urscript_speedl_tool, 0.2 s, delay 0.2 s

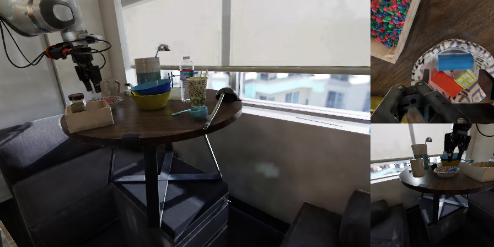R -379 138 798, 6 99 8, -78 0 62, 68. Camera 228, -2 35 94, 100 6 0

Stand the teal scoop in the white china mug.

speedl(in_tool([-0.059, -0.266, -0.025, -0.04, 0.13, 0.68]), a=5)
rq_move(1)
